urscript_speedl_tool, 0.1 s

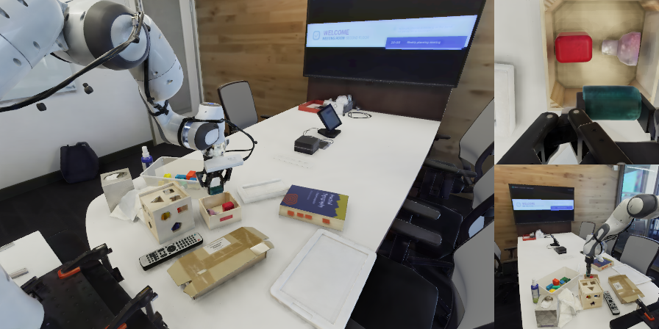R -135 539 850, -3 100 4, -90 0 -44, 51. Camera 643, -1 45 89, 100 2 0

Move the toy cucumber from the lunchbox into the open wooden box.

speedl(in_tool([-0.026, -0.036, 0.120, 0.17, -0.30, 0.00]), a=5)
rq_move(223)
